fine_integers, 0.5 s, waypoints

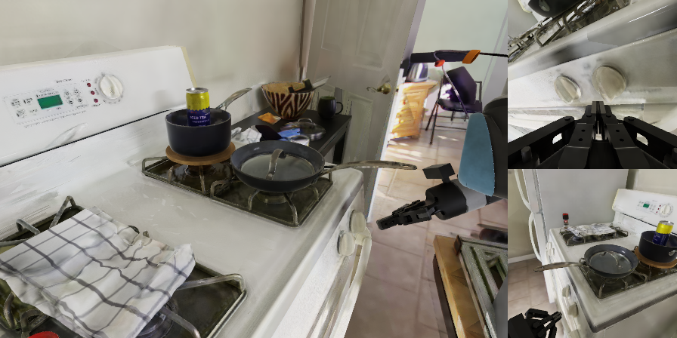R 290 -100 -48, 75 52 -40, 31 -82 -48, 1. Camera 247 543 379, 46 -76 -45, -86 -52 0
29032,-10049,-4796,-22235,-569,-12163,117

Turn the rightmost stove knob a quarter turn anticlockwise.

32011,-6938,-7580,-19404,7240,-7798,4
